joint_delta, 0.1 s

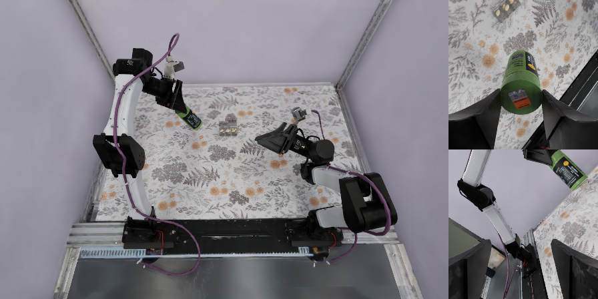R joints 11 76 22 82 -56 76, 242 -94 282, 33 91 26, 64 -2 -76, 76. L joints -4 114 125 -82 42 24, 389 182 272, 21 -68 -70, -62 -65 44, 49. Camera -196 25 966, 51 0 -86, -1 -100 -1

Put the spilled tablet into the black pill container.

R500500500498500500500 L513534511490414541457
